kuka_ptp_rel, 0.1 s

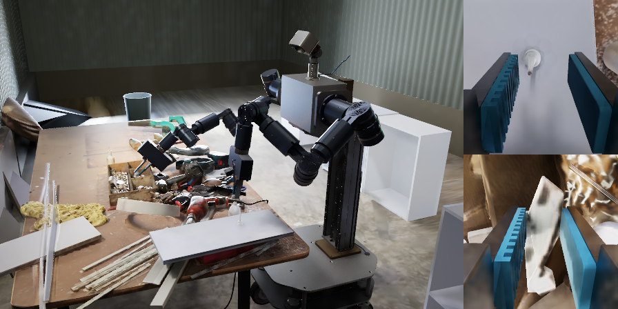R joints 159 -103 35 13 11 -44 -35, 760 -325 74, 71 -14 -69, -68 16 -72, 18. L joints -146 -76 136 -95 -49 117 -48, 492 343 209, 12 -2 -99, -10 -99 0, 27. Camera 994 1677 881, -32 -88 -34, -94 34 0

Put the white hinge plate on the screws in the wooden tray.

R: PTP_REL {A1 0.00, A2 -0.21, A3 -0.12, A4 -0.46, A5 -0.03, A6 0.37, A7 0.13}
R: GRIP(12.9)
L: GRIP(25.2)
